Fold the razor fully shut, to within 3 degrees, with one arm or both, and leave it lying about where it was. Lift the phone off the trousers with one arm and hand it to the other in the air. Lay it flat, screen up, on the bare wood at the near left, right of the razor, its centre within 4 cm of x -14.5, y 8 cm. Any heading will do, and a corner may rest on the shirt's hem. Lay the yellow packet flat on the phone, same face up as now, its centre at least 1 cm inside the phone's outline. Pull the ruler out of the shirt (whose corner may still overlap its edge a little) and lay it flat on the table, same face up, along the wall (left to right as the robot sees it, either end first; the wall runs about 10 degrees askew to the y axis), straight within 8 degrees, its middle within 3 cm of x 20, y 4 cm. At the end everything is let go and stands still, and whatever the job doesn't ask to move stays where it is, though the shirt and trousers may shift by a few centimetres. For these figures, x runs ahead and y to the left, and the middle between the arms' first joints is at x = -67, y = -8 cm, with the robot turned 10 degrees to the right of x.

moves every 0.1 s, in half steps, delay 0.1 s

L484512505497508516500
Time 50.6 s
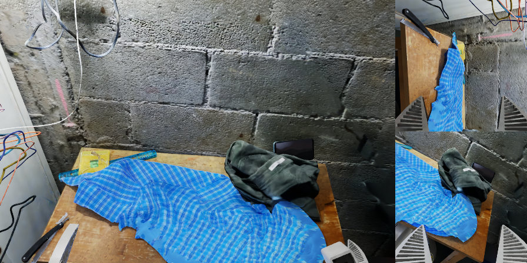C543 R570674344505564577591465524119e616639225 L435683352504539592505408539119e441644188

L469522513497518530495
L460532521496528545489e368520527
L456536526495534555491e355510536
L450540528495536559491
L450544526495536561494
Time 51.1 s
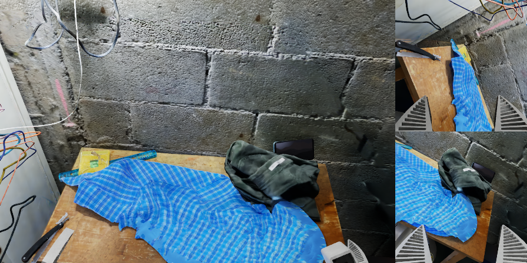C543 R570674344505564577591465524119e616639225 L424691355506545589544419538106e418647193

L448544526493536561490
L446544527493536559493
L444544527493536561490
L444546525493536561494
L444544525493534559490
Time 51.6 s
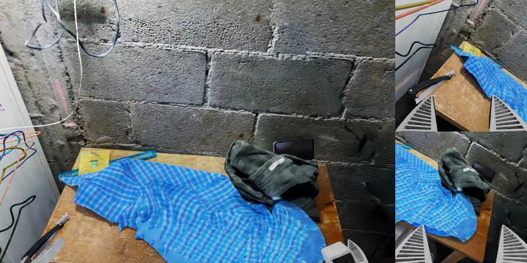C543 R570674344505564577591465524119e616639225 L409702362506553584588457521088e394644205

L442546525493534559494
L448544524494528549493
L454546524493522539500
L466546527496514522500
L473540534499506510500
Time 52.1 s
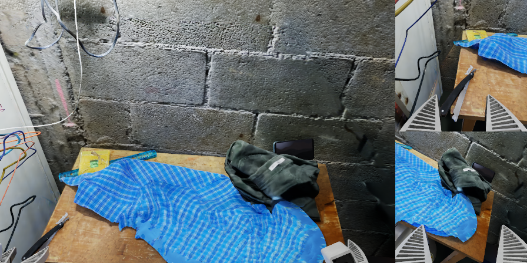C543 R570674344505564577591465524119e616639225 L397713367502559580600496500076e381637217

L479530532
L482520530
L489508517
L495500508
L498498504
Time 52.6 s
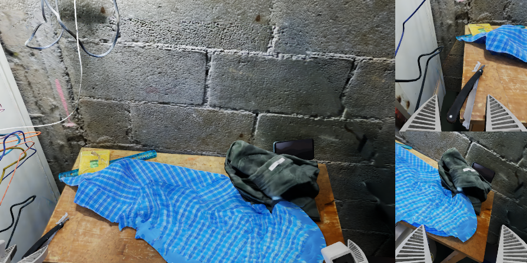C543 R570674344505564577591465524119e616639225 L392720372502560580600501498076e378639225

L498498504
L498498504
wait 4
L500504500
L500508502
L500506502
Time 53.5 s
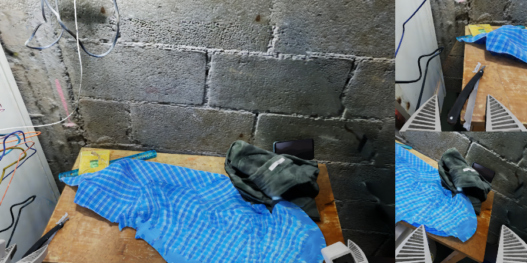C543 R570674344505564577591465524119e616639225 L392721373501560580600501498076e378640225

L498504504
L498508504
L498510504
L498508504
L500506504
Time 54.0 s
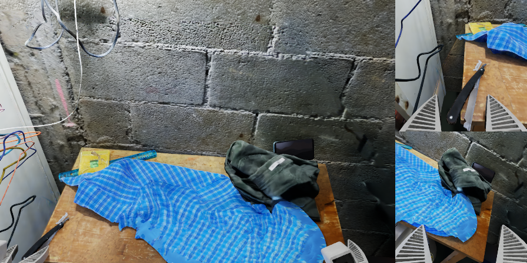C543 R570674344505564577591465524119e616639225 L392723374501560580600501498076e378640226

L500506504
L498508504
L498506502
L498506502
L500508502
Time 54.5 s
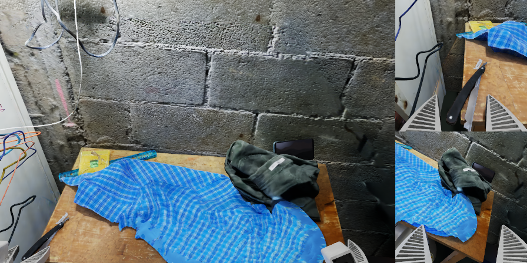C543 R570674344505564577591465524119e616639225 L392725374501560580600501498076e378641227

L500506502
L498504502
L498506500
L500506500
L500506500
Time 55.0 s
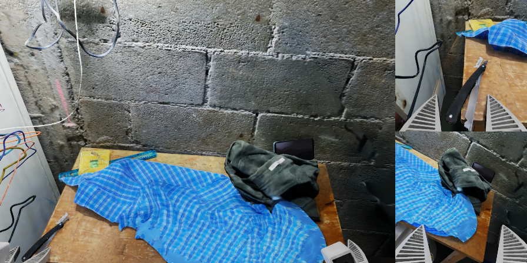C543 R570674344505564577591465524119e616639225 L392726375501560580600501498076e378642227

L500500500
L500500500
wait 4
L500498498
L502496496
L506496496500504498489
L512498495500506498489
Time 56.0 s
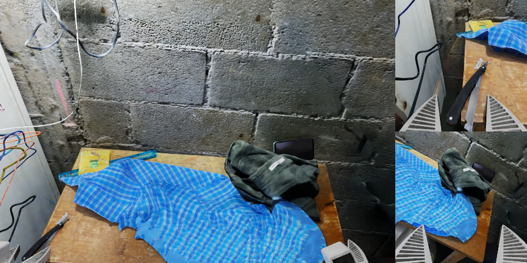C543 R570674344505564577591465524119e616639225 L392726375502559580600501497073e378642228

L512500497500506500481
L514500499500506500488
L516500499500506500482
L516500499500508500489
L516500499500506500483
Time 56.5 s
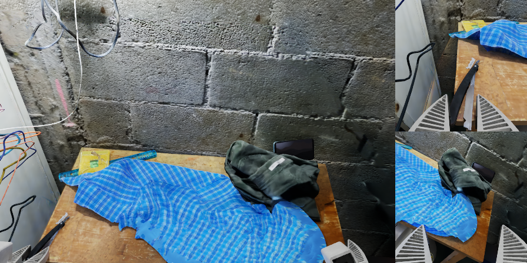C543 R570674344505564577591465524119e616639225 L395726374506560580600500492044e377641228

L510502497500504500490
L510502497500504500489
L510502497500504500495
L506502498500502502477
L502502498500500502481
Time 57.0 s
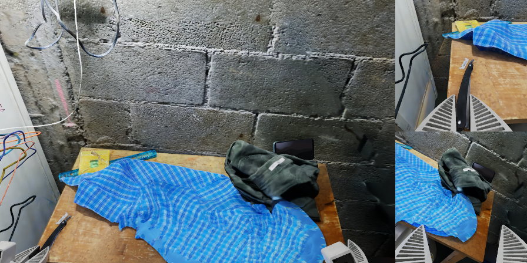C543 R570674344505564577591465524119e616639225 L398725374509559580599500488019e377640228

L502502498500500500483
L502502498500500500483
L502502498500500500483
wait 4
R500504526504500506484 L500500500500500500508
R501508554509498509484 L500498500
R503508582513498515470 L500494498500500500518
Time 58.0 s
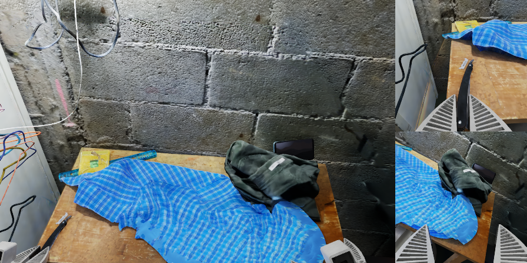C543 R570675347503563578591466524105e616641225 L399725374509559580599501488018e377640228

R504508596518498519478e488524497 L500488498500500500517
R506508602518500521467e494512500 L498472498500500500525
R502520596514498519478 L502460496500500498516
R505514604515498517467 L511448491500500498521
R505506608517498517479 L517440487498500500514
